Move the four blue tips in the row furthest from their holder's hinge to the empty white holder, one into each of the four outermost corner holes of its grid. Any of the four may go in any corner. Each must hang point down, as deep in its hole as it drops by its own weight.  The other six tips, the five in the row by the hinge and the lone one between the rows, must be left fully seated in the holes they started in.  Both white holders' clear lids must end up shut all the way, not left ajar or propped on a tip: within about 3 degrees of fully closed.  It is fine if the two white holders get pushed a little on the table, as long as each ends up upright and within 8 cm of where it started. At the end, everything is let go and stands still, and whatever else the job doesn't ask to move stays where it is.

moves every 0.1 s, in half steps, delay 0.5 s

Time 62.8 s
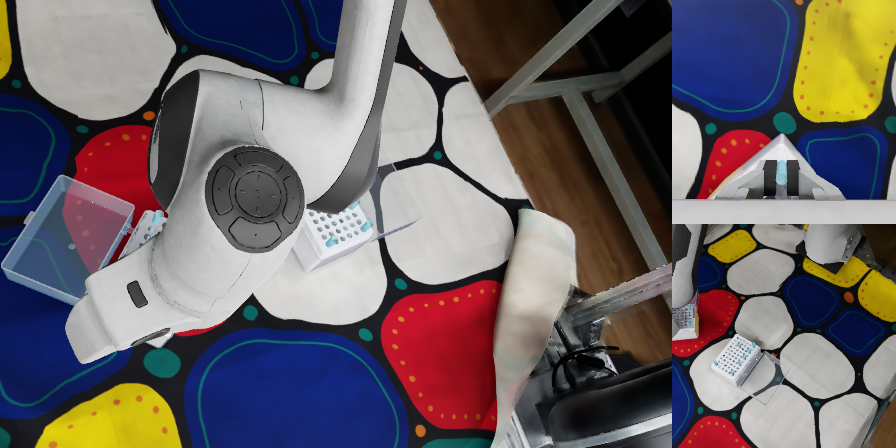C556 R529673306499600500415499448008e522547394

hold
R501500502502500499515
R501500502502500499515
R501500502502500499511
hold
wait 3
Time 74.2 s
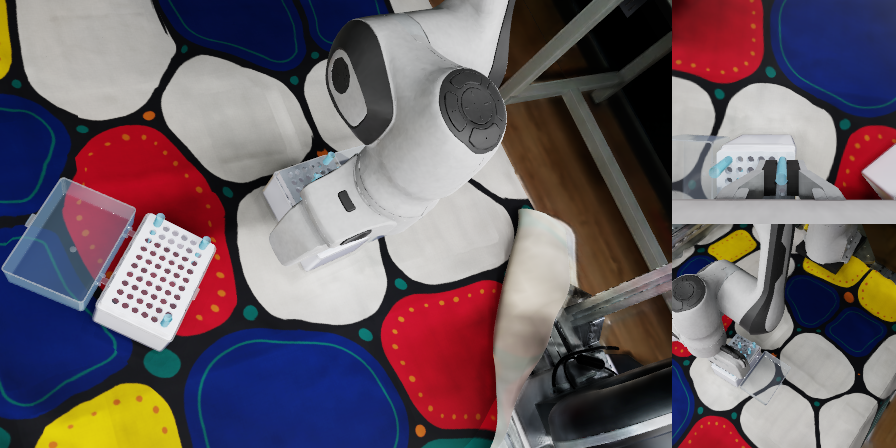C556 R574671335499600501415500448008e537538408

R470460490
R448484477
R424502463
R408508454
R402508450
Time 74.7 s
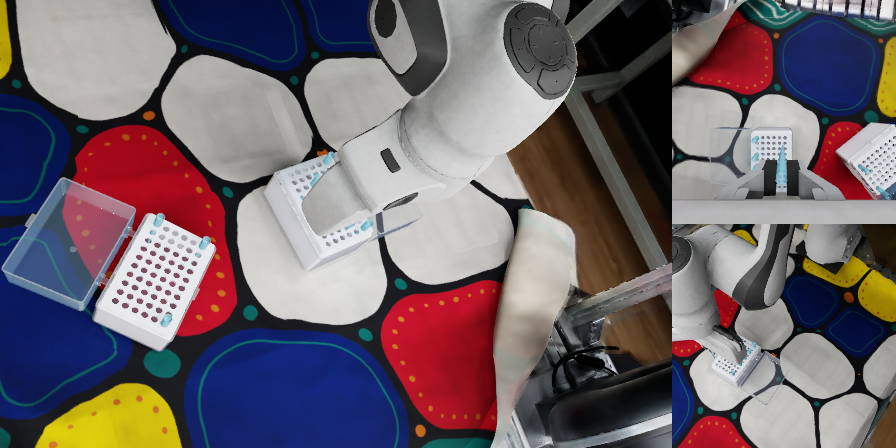C556 R575649335501600501415501448008e531529418

R429506461
R435508463
R434512461
R425514454
R440516461
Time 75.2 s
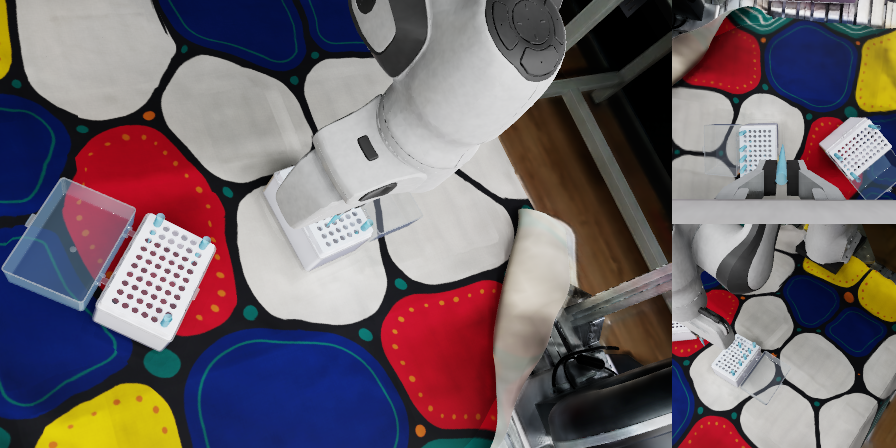C556 R565645331500600501414501449008e527527420

R436518456
R432522451
R423524444
R440522448
R437524442
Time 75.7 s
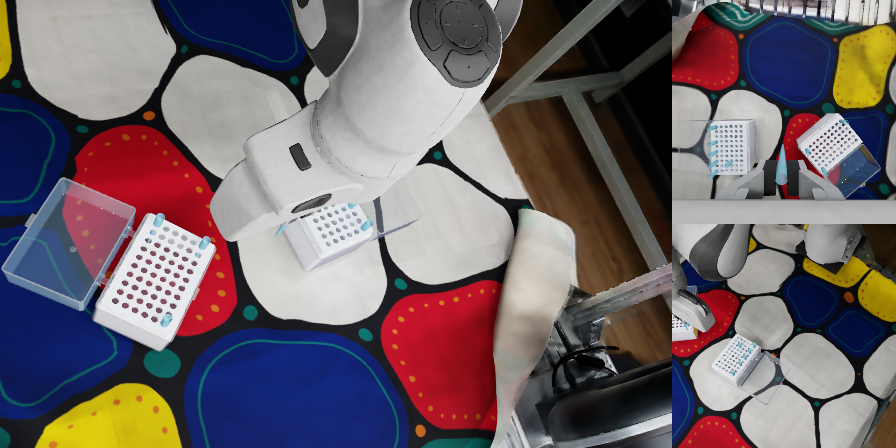C556 R551645326500600501414500449008e524527419

R434524439
R425526432
R441524441
R439536442
R447542445
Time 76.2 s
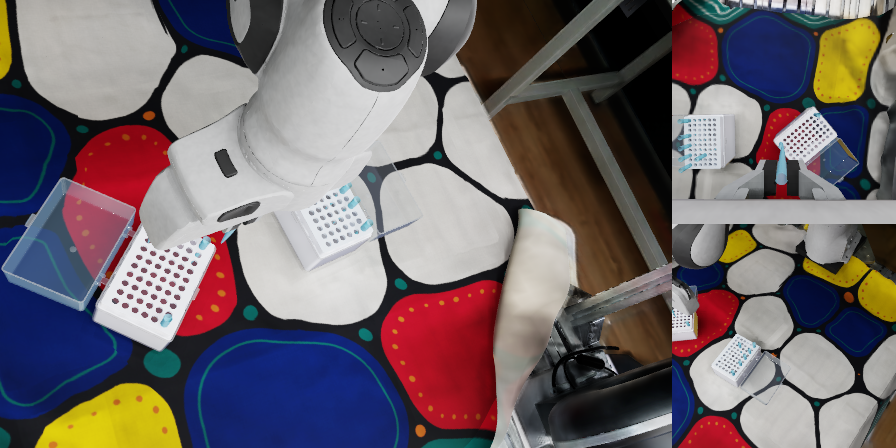C556 R538646322500600501414500449008e520527417

R447546445
R450546446
R460540451
R473542457
R485542461
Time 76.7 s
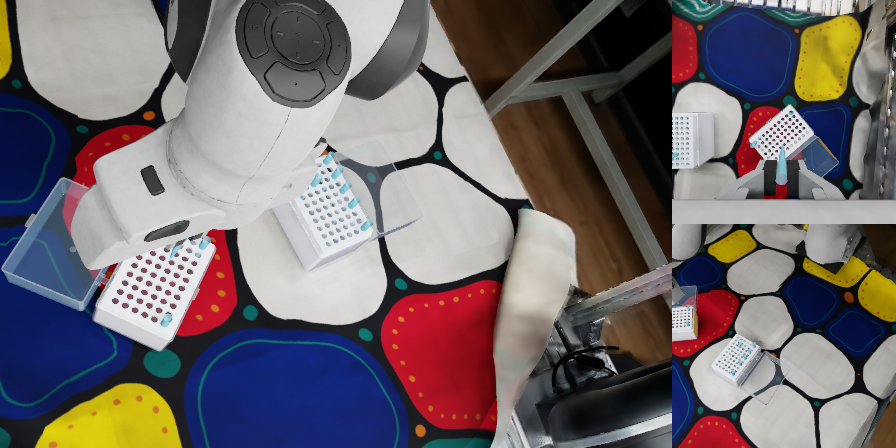C556 R526648317500600501414500449008e518529413

R490542463496496501500
R491540465496496501500
R491540465496496501500
R489538466496494501500
R489538466496494501500
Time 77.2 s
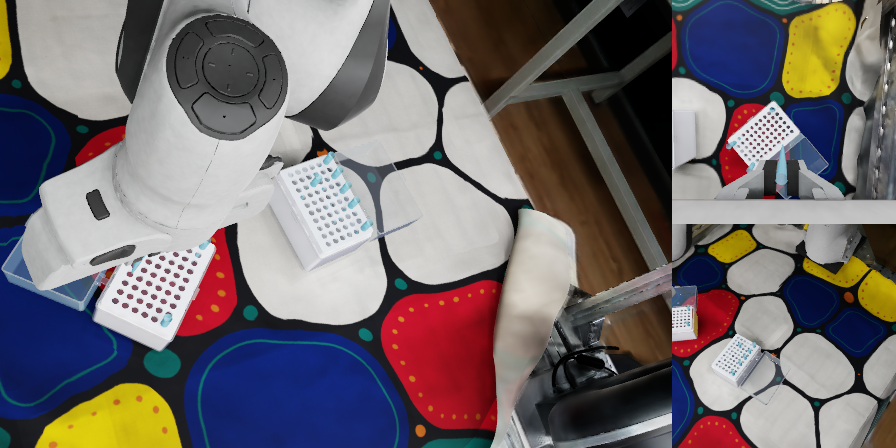C556 R519652314500600502414501449008e517532408

R490534468496494500500
R490528468
R492524469
R495520470
R495518470
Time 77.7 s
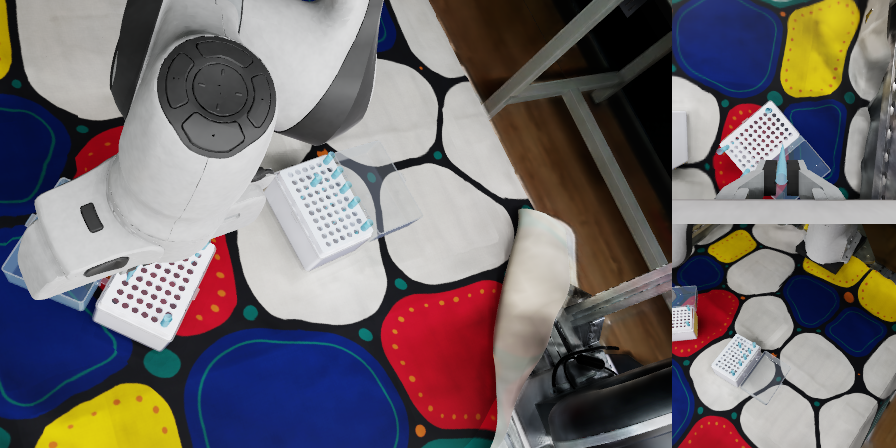C556 R518656313500600502414501449008e517534406

R495518470
R496518474
R497516482
R500510489
R501502497
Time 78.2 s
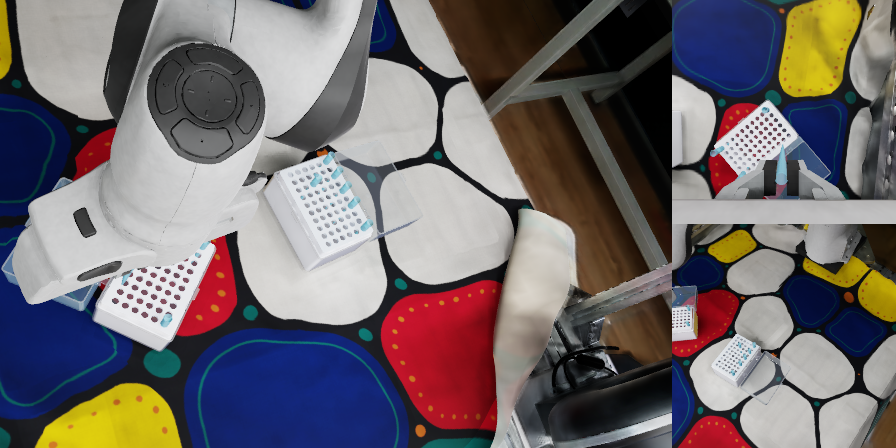C556 R518658312500600502414501449008e517536405

R503496501
R501494504
R500494506
R500494504
R500494504
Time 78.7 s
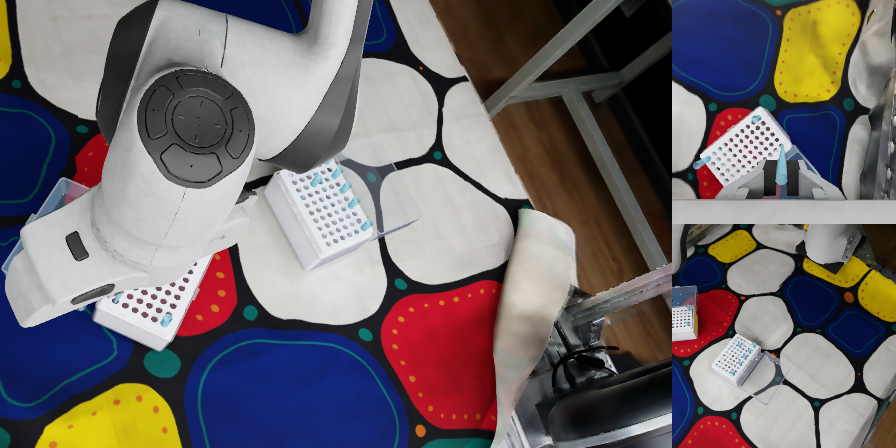C556 R517661309500600500415500447008e517538402

R500494504
R500494504
R500494504
R500494504
R500494506
R500496506
R500498506
R500500506
R501500508
R500500506
R500500504
hold
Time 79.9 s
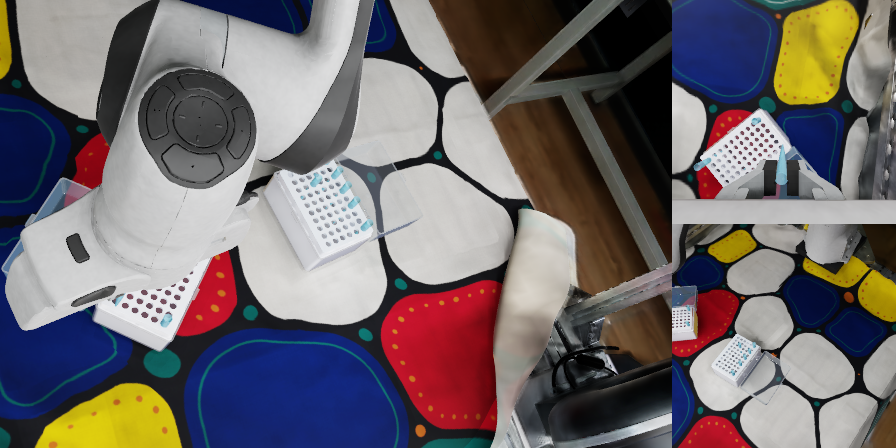C556 R517660308500600500415500447008e517538402

hold
hold
hold
R498500501
R499502503
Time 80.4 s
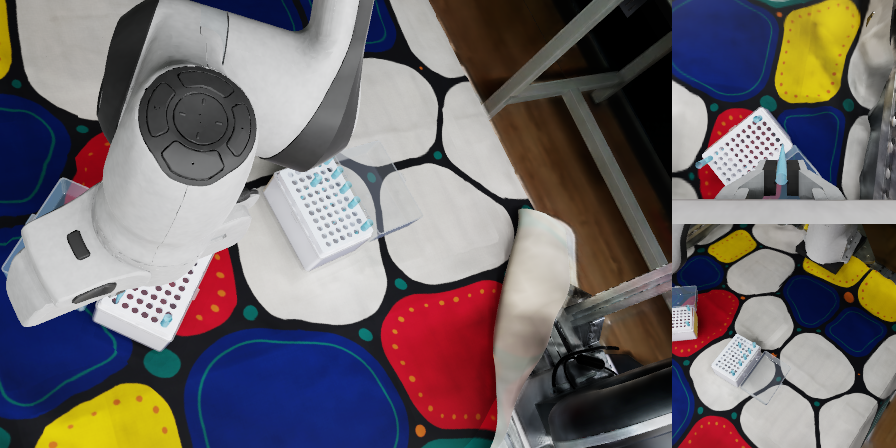C556 R517660309500600500415500447008e517538402

R499502503
R499504503
R498506501
R500508500
R499510498
R499512498
R500514496
R500516496
R500520494
R500524494
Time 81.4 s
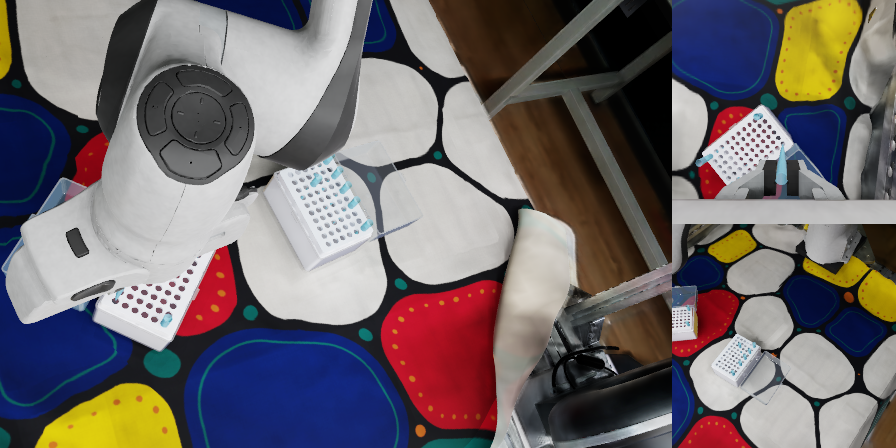C556 R517661310500600501415500447008e517538402

R499530492
R500534489
R500534489
R499536487
R499538487
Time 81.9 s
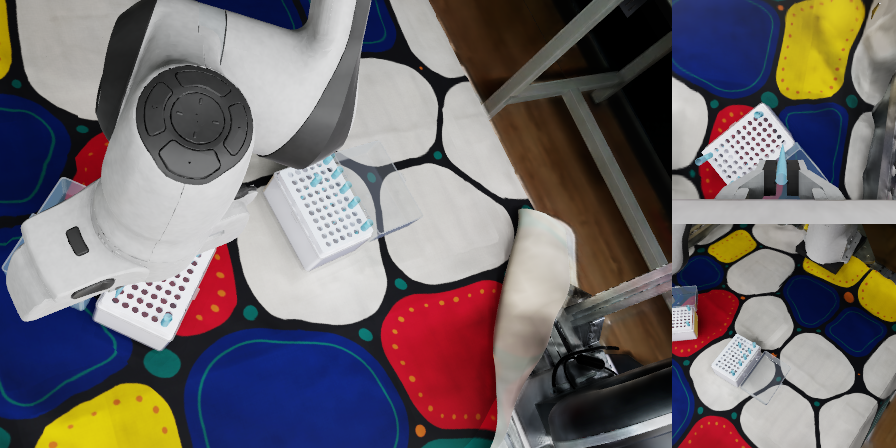C556 R517661310500600501415501447008e517538402

R499534487
R499536487
R499536487
R499534487
R499536487
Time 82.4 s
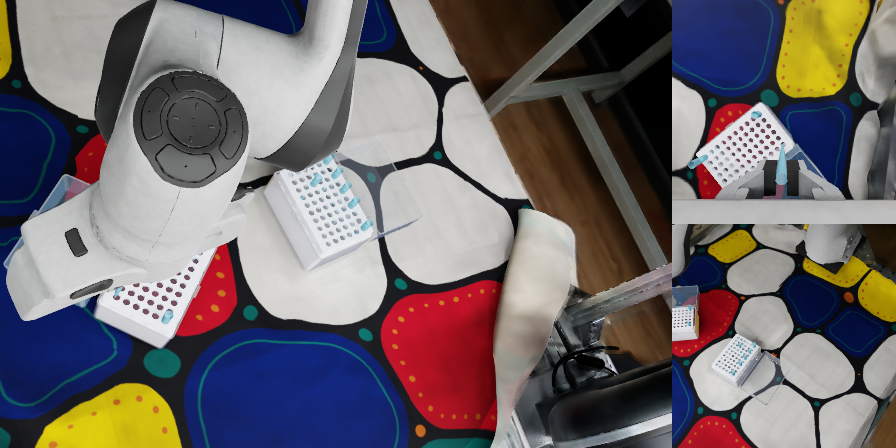C556 R517664311500600502415501448008e517539401

R499536487
R499534487
R499536487
R499536487
R499534487
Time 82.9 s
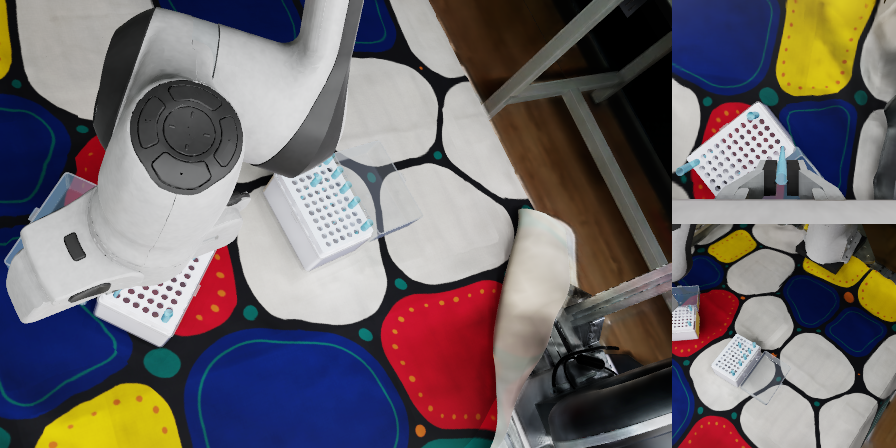C556 R517667311500600502415501448008e517540400

R499530487
R499524485
R501520485
R501518485
R501518487
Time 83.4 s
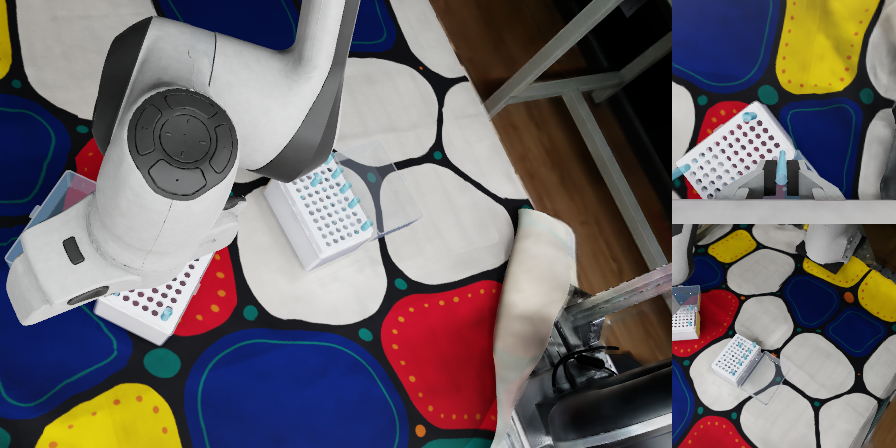C556 R517670312500600502415501448008e517541398

R499514487
R499508487
R500502489
R501498491
R500496496
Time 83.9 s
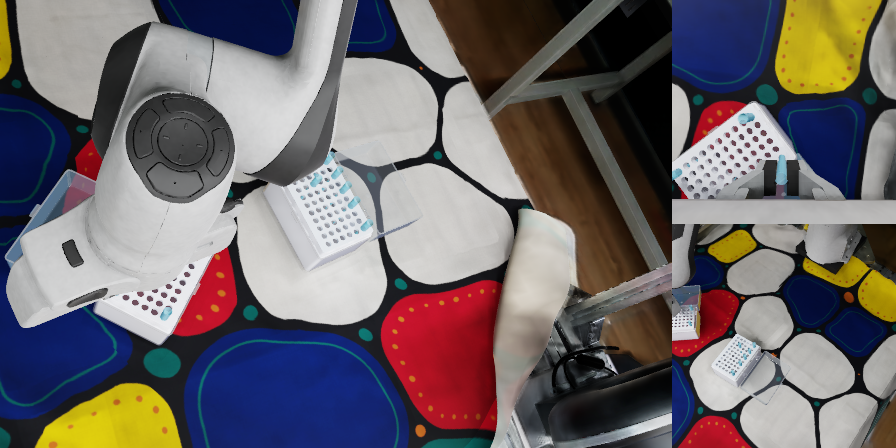C556 R517672312500600501415500448008e517542397

hold
hold
R500498504
R500498504
R500498504
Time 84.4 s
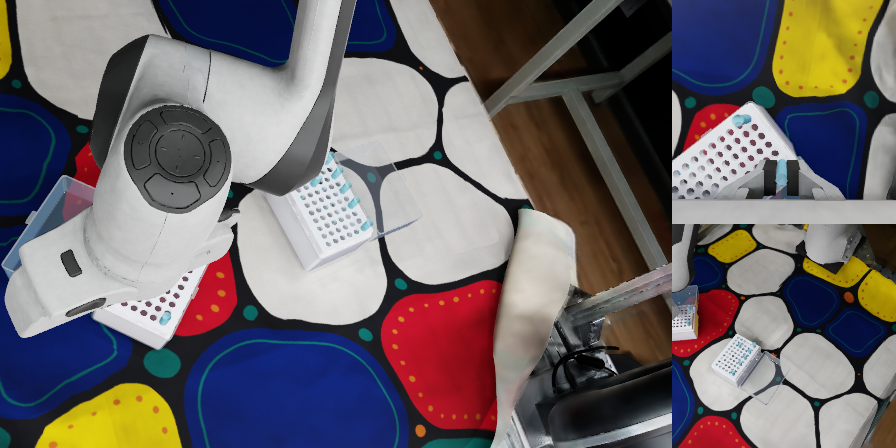C556 R517673310500600500415500447008e518544396

R500498504
R500498504
R500498504
hold
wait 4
R501498502500500500515
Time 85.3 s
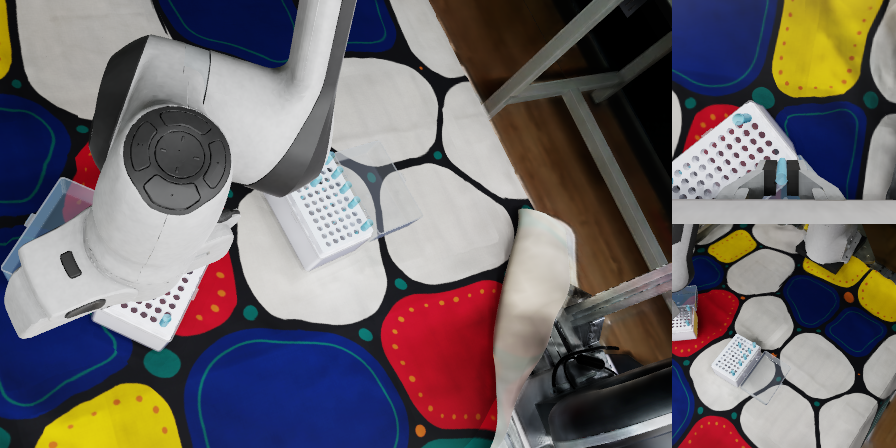C556 R517673310500600500415500447008e518544396

R501498502500500500515
R501498502500500500511
hold
hold
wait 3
R501470502
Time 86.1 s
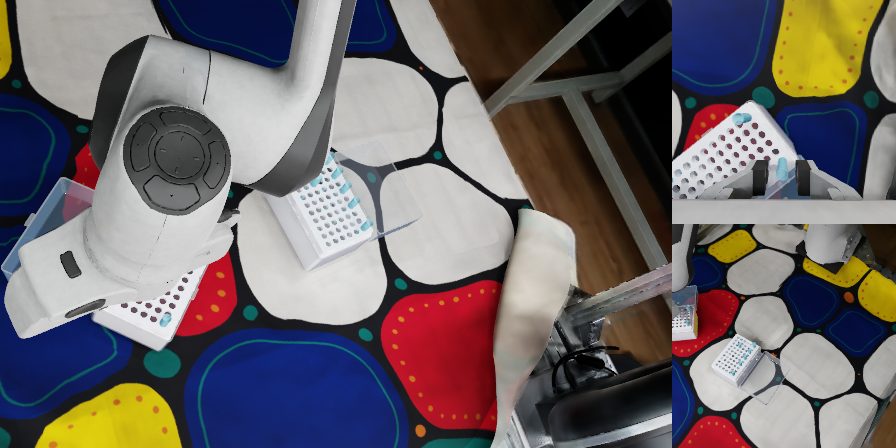C556 R517673310500600500415500447022e518544396

R501442502
R497424510501492502515
R491416521501484502515
R484436536499468503509
R477460547500458504500
R471482554500452504500
R474494555500448504500
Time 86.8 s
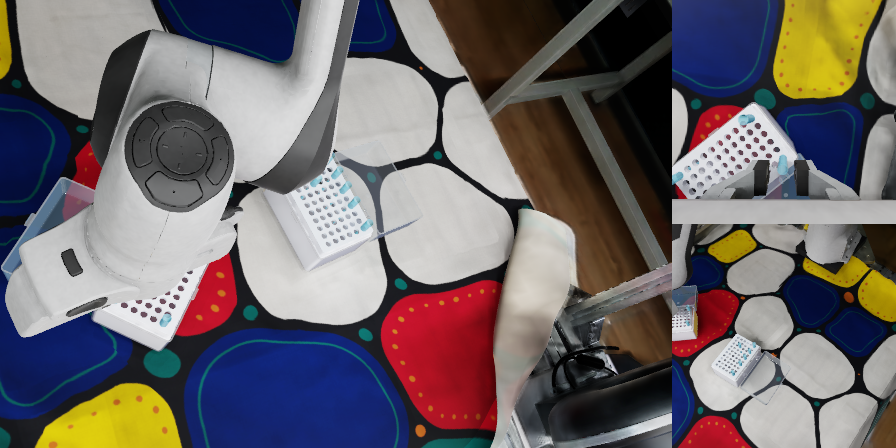C556 R517670309501600500415501447024e517542398

R475498552500446504500
R476498550498446505500
R478498549495446504500
R478500549495446504500
R481502546490456495500
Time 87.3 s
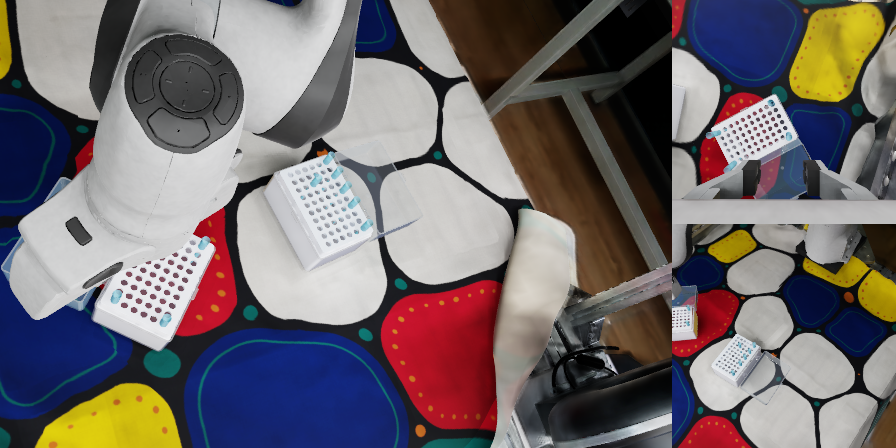C556 R515659314502600501428502430037e515535405

R482504543487466488500
R483504541481480473500
R485506538479490463500
R482506537478496459500
R481506535478500459500
